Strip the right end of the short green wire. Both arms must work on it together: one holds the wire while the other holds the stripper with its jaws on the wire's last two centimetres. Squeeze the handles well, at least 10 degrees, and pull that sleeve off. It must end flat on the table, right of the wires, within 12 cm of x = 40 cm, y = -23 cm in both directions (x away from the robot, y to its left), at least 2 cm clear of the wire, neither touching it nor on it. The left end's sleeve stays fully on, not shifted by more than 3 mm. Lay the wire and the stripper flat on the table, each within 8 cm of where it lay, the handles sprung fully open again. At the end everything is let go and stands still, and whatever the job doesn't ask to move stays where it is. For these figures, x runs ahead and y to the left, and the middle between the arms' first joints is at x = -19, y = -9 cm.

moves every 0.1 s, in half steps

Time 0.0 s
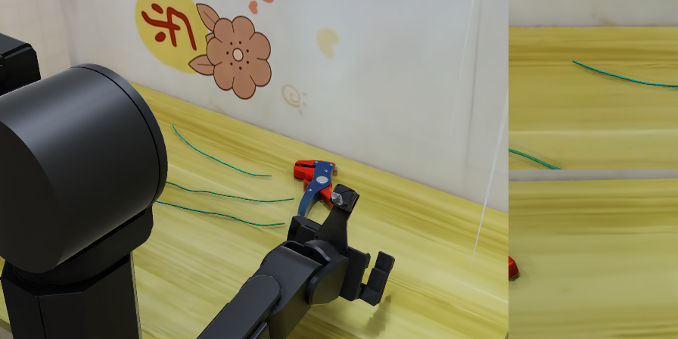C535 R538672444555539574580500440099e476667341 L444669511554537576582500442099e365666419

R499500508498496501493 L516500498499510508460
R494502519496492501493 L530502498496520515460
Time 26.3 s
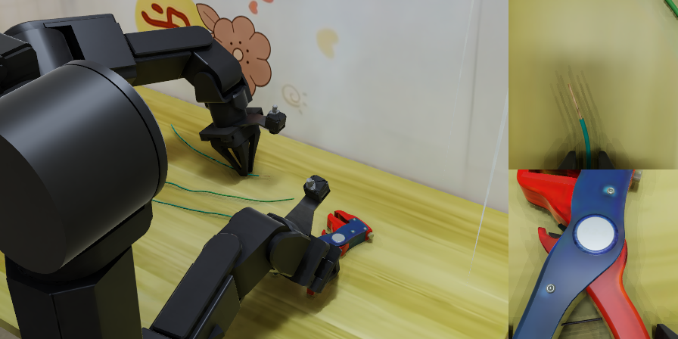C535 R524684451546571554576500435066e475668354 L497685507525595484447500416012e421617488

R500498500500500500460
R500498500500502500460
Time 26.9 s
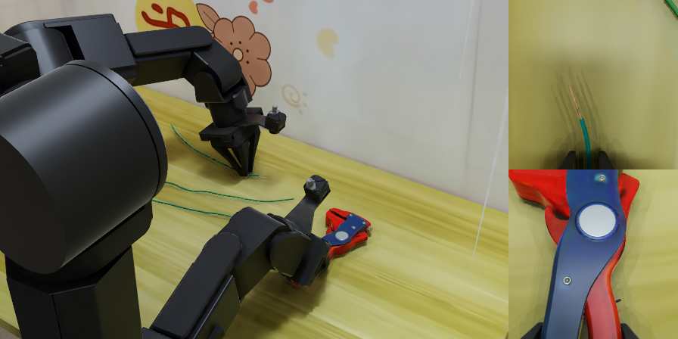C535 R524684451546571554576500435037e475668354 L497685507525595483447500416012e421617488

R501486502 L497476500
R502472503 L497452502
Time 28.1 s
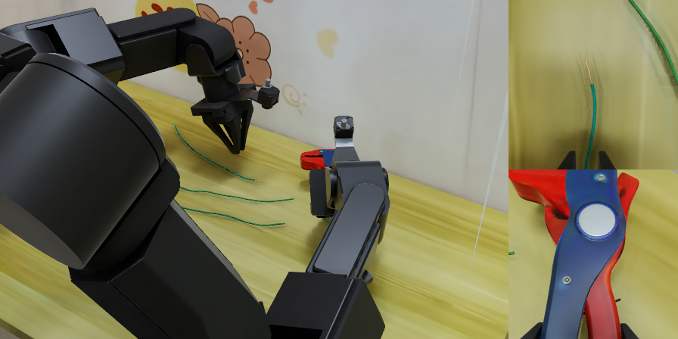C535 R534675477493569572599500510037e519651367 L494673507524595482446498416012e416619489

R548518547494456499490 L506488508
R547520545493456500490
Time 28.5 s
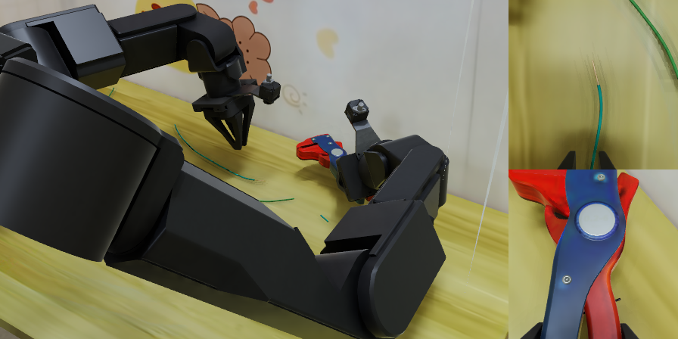C535 R540675487472569567591496542037e533633384 L495672508525595482446499416012e416618490

R526552509491488504490
R513552501491502504490
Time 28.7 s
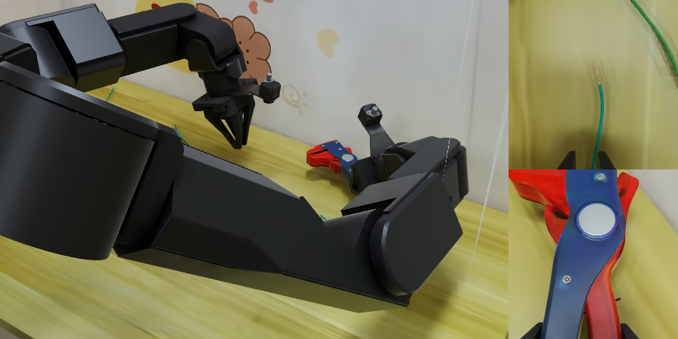C535 R545678488470570565590497544037e536627389 L495672508525595482446499416012e416618490

R490544497495500503490
R486536498 Le495490506
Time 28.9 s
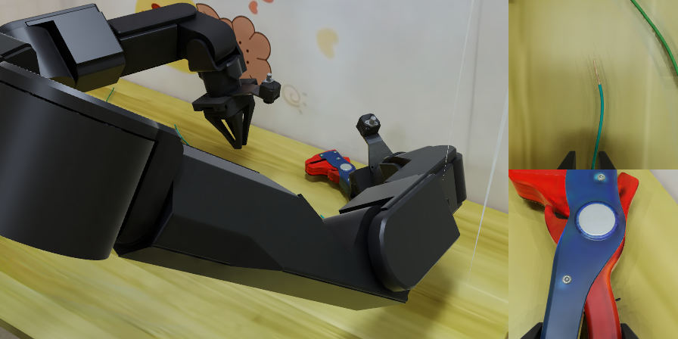C535 R544683488469571564590499544037e536627390 L495672508525595482446499416012e416618490

R491516501 Le495490506
R495506503 L495500503
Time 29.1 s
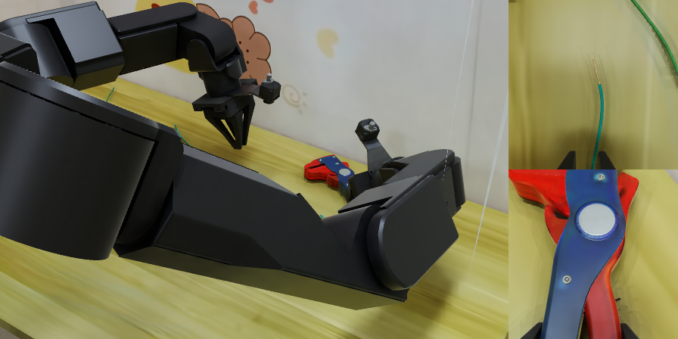C535 R544684487469571563590499544037e535627391 L495672508525595482446499416012e416617491

R495500506
R495498506 L502502496
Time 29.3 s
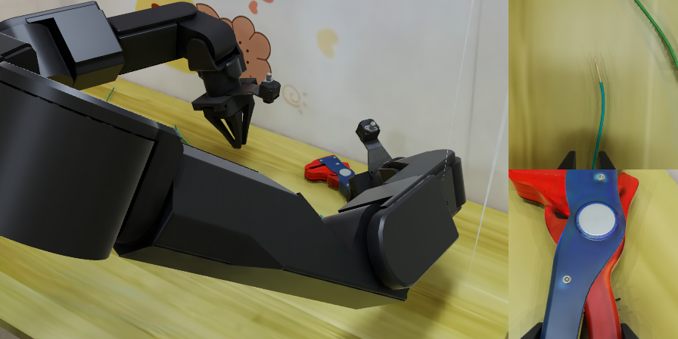C535 R544684487469571563590499544037e535627391 L495672508525595483446499416012e416617491

R492498506 L502502496
R493500505
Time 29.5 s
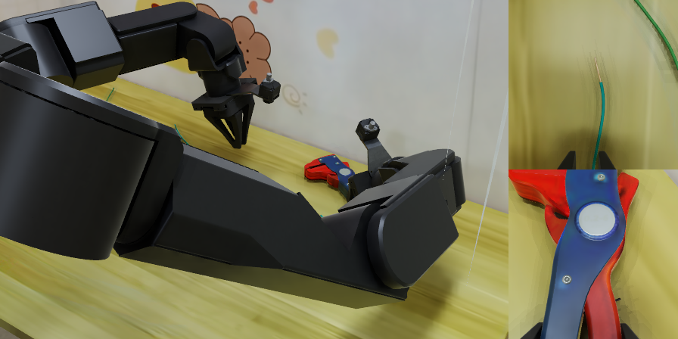C535 R543684488469571563590500544037e535627391 L495672508525595483446499416012e416617491

R493500505
hold
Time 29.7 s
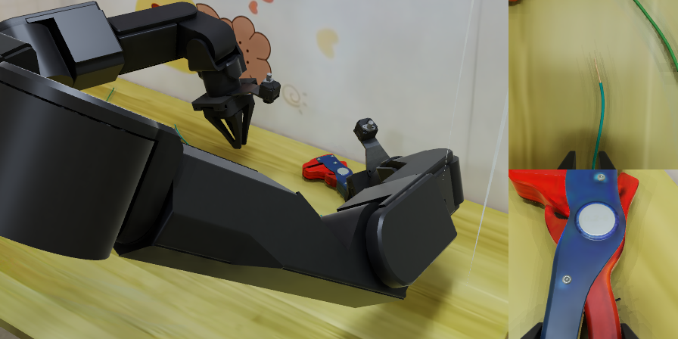C535 R543684488469571563589500545037e535627391 L495672508525595482446499416012e416617491

hold
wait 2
R500500500500500500540
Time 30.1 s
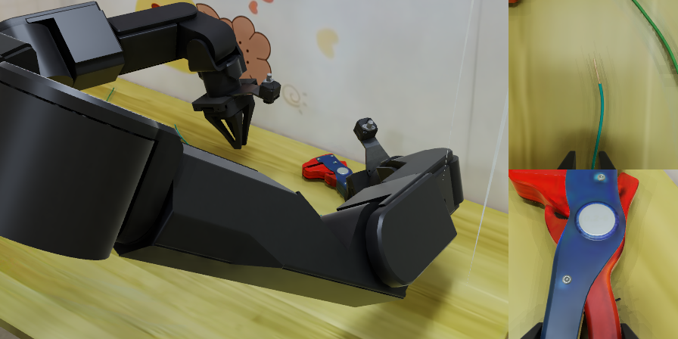C535 R543684488469571563589500545039e535627391 L495672508525595482446499416012e416617491

R500500500500500500540
R500500500500500500540
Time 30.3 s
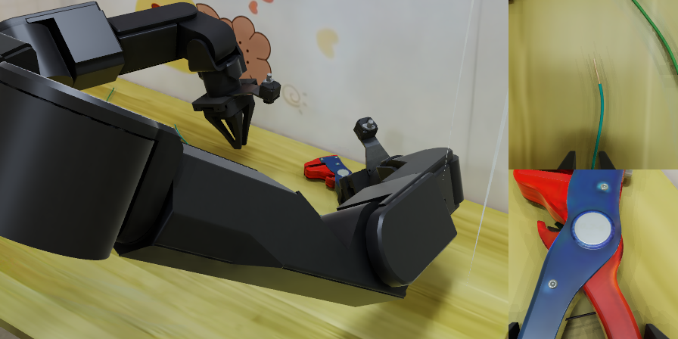C535 R543684488469571563589500545069e535626391 L495672508525595482446499416012e416617491

R499502498498500501522
R499502498498500501508
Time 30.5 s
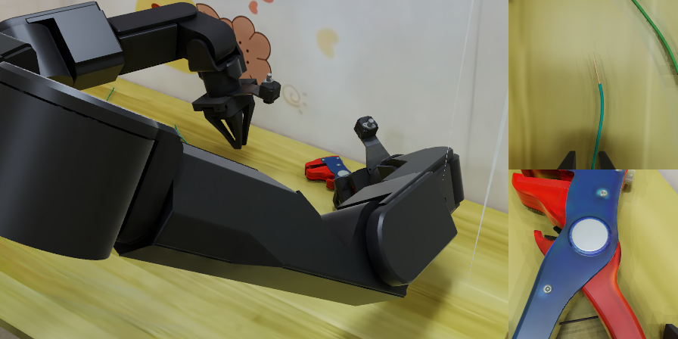C535 R543683488469571564589499545082e535626391 L495672508525595482446499416012e416617491

R500504497
hold
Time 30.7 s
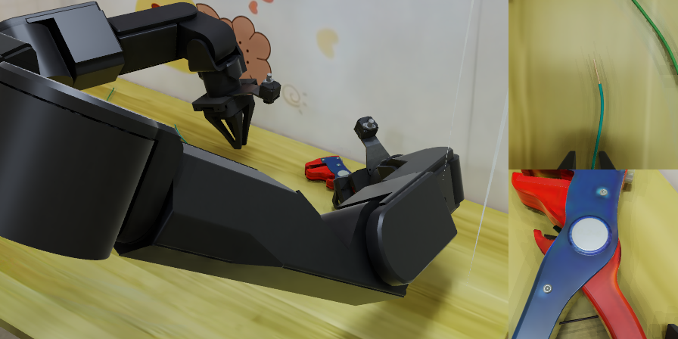C535 R543684488469571563590500545083e535626392 L495672508525595482446499416012e416617491

hold
hold
R499480498
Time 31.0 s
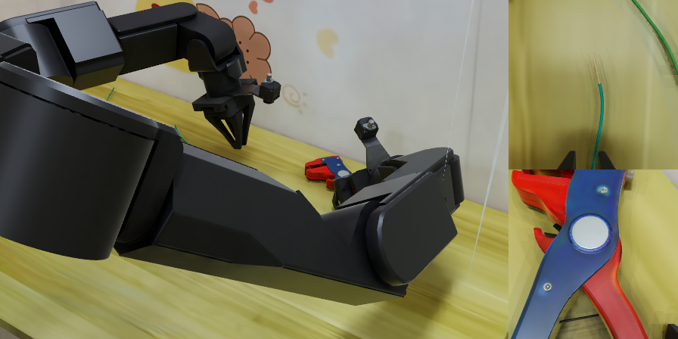C535 R543684488469572562590501544083e535626391 L495672508525595482446499416012e416617491

R500458500
R501432504
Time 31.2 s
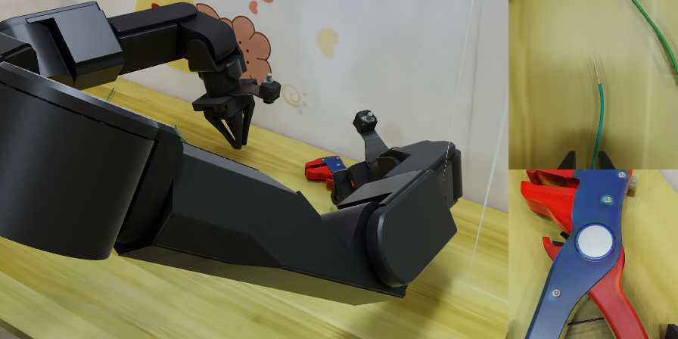C535 R542679489468572561589502545083e535627391 L495672508525595482446499416012e416617491

R500422503506500498500
R505452497506500498500
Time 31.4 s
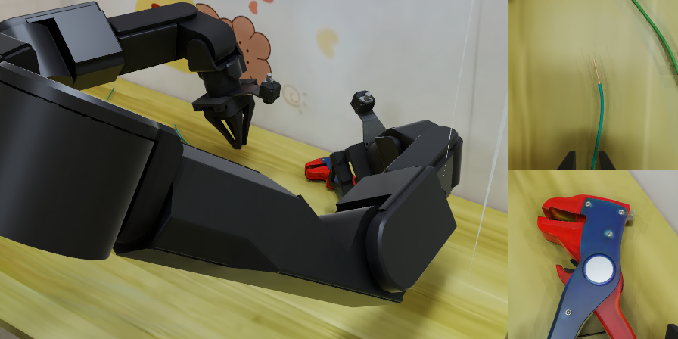C535 R541673490467572562589501545083e535627390 L495672508525595482446499416012e416617491

R510484490
R511504488
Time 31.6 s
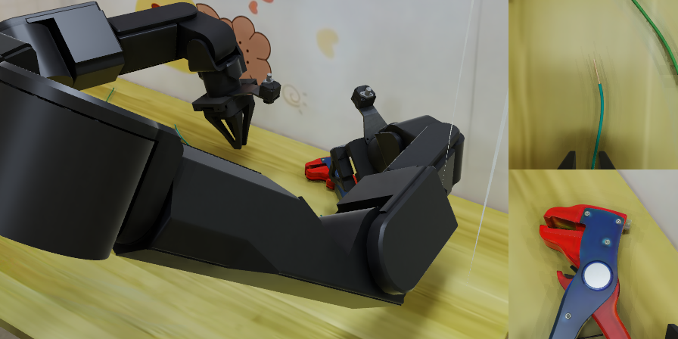C535 R541671490467571562589501546083e535627390 L495672508525595482446499416012e416617491

R511504488
R509502489
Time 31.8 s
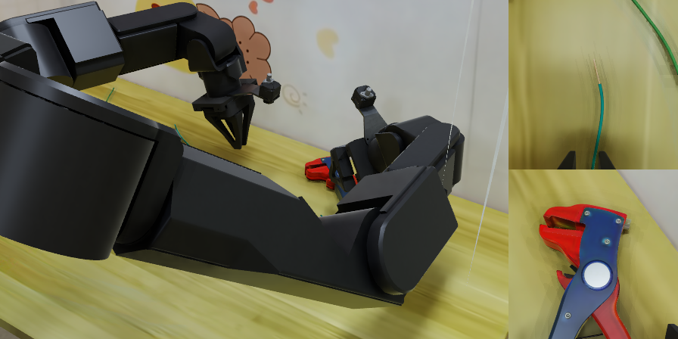C535 R541671490468571562589501546083e535627390 L495672508525595482446499416012e416617491

R509504489
R507502493
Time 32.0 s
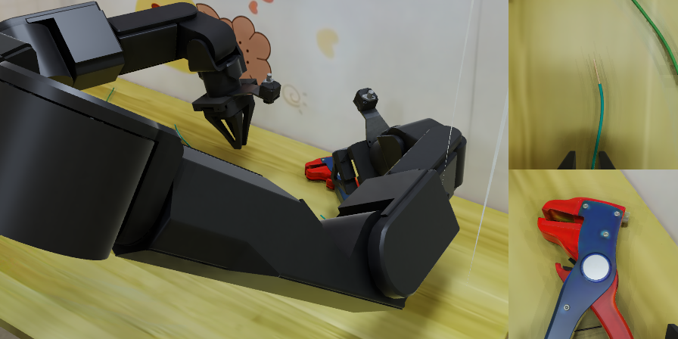C535 R542672489468571562589501545083e535628389 L495672508525595482446499416012e416617491

R505500497
hold
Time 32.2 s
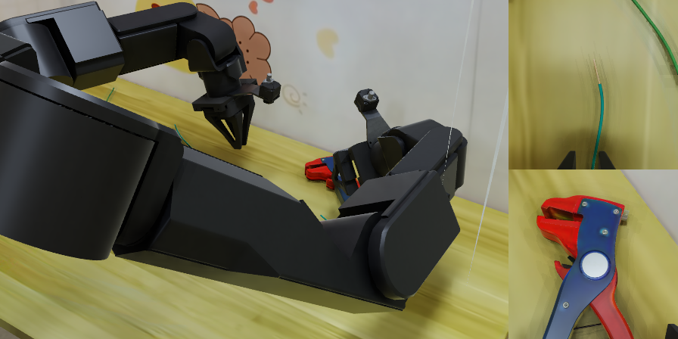C535 R542672489468571563589501545083e536628389 L495672508525595482446499416012e416617491

hold
hold
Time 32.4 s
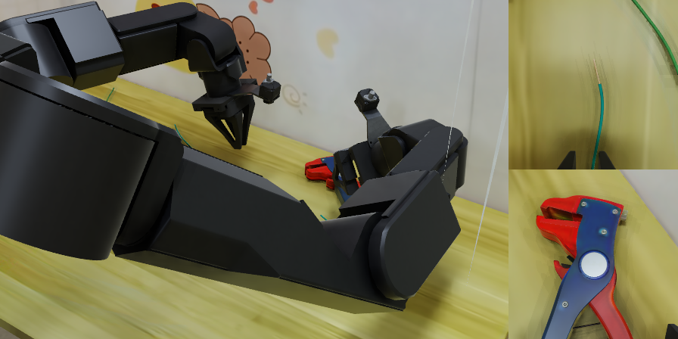C535 R542672488468571563589500545083e536628388 L495672508525595482446499416012e416617491

hold
hold
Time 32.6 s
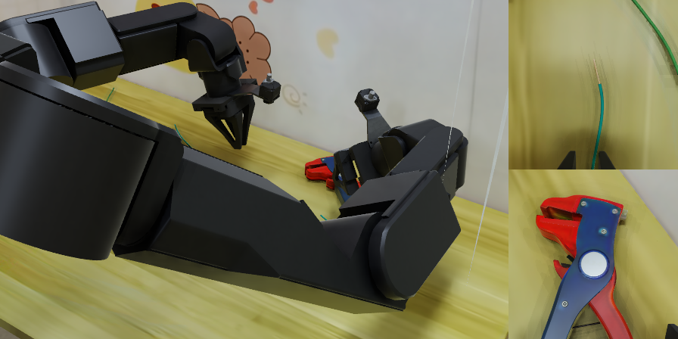C535 R542672488468571563589500545083e536628388 L495672508525595482446499416012e416617491

hold
hold
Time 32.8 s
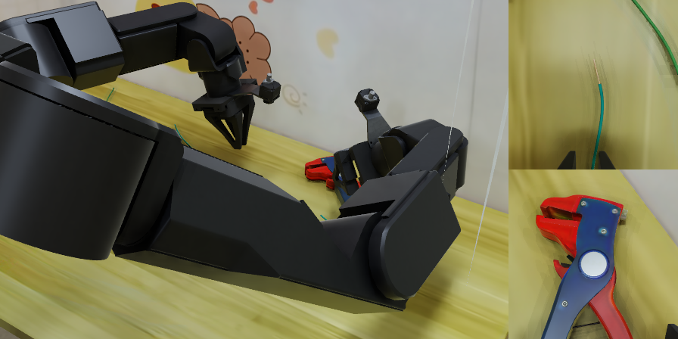C535 R542672488468571563589500545083e536628388 L495672508525595482446499416012e416617491

hold
hold
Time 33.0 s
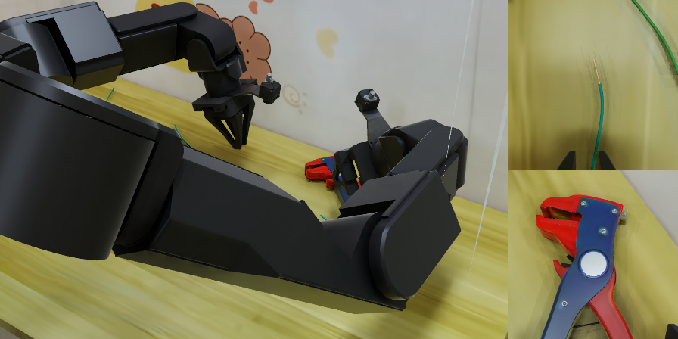C535 R542672488468571563589500545083e536628388 L495672508525595482446499416012e416617491

hold
hold
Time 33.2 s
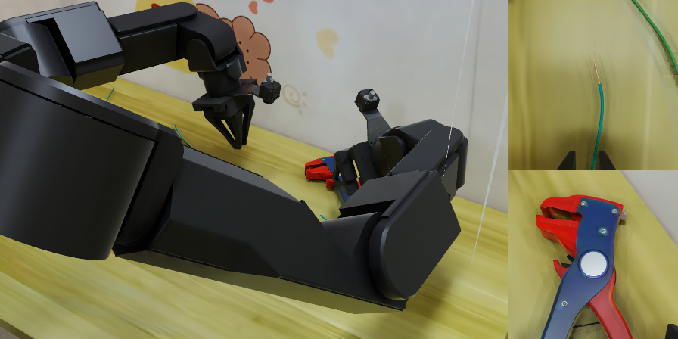C535 R542672488468571563589500545083e536628388 L495672508525595482446499416012e416617491

hold
hold
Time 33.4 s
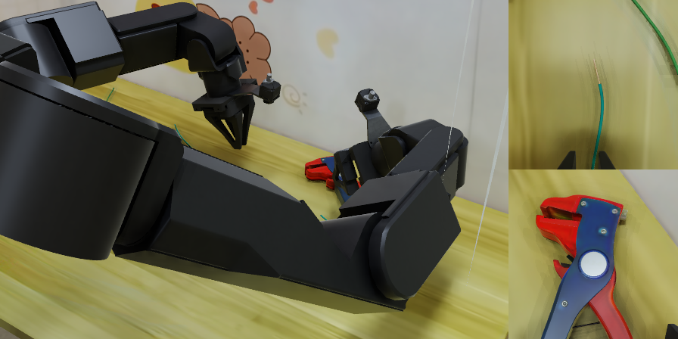C535 R542672488468571563589500545083e536628388 L495672508525595482446499416012e416617491

done
